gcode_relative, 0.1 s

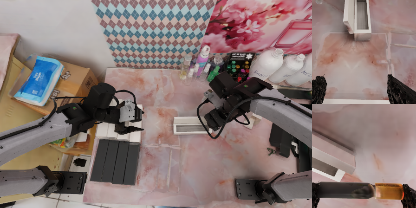R 253 -236 83, -3 -2 -100, 53 -85 0, 86. L 230 74 122, 2 -80 -60, -100 -3 1, 65. Camera 63 2 728, 36 2 -93, 3 -100 -1

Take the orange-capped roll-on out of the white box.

T1 G91 G1 X4.3 Y-9.0 Z-3.9 A-0.1 B0.1 C4.0 S81.1
T2 G91 G1 X0.0 Y0.0 Z0.0 A0.0 B0.0 C0.0 S65.8
